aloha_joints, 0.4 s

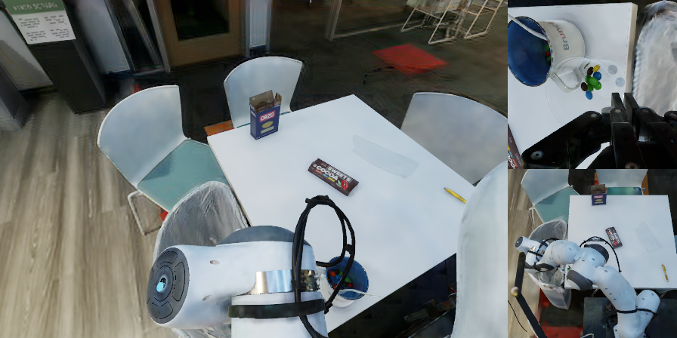R joints 54 45 2 -90 -18 109 62, 387 436 112, -1 -50 -87, -2 87 -50, 8. Camera 286 562 672, 59 -29 -76, -43 -90 2
[0.938, 0.790, 0.028, -1.572, -0.317, 1.896, 1.090, 0.09]

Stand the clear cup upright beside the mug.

[0.963, 0.735, 0.036, -1.711, -0.325, 2.007, 1.159, 0.08]
